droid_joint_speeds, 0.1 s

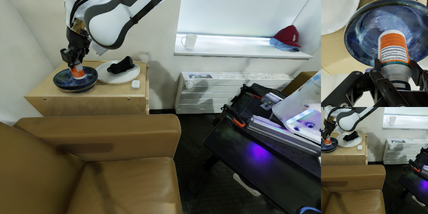R joints 24 66 15 -61 -24 158 10, 752 499 101, 46 32 -83, -56 83 1, 49. Camera 157 572 353, 47 -50 -72, -69 -73 5

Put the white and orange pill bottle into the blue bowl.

[0.02, 0.16, -0.01, 0.13, -0.01, 0.03, -0.01, 0.89]
